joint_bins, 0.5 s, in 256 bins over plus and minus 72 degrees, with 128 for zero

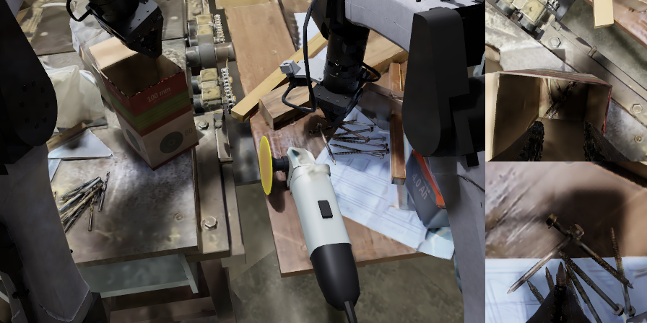R joints 19 139 124 -74 0 -44, 451 -77 50, 1 0 -100, 88 -47 1, 4. L joints 4 112 114 -74 10 41, 436 229 211, 31 -16 -94, -63 -77 -8, 30. Camera -83 0 567, 63 12 -77, 11 -99 -6

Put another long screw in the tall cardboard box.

128 127 136 128 115 181 0 122 99 82 177 140 106 86
